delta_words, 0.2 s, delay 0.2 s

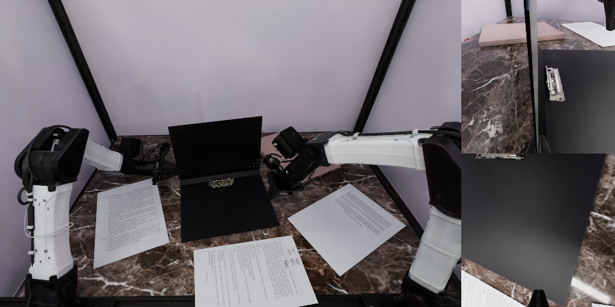R 110 571 479, -43 89 14, 87 37 32, 0. L -200 594 620, 95 27 15, 17 -4 -98, 1. Camera 657, -2 64 77, 100 2 0

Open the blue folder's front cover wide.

R left 25 up 14 away 57 tipaway 7 ccw 4 tipleft 10 L left 6 up 2 away 12 tipaway 6 ccw 3 tipleft 2 close 1
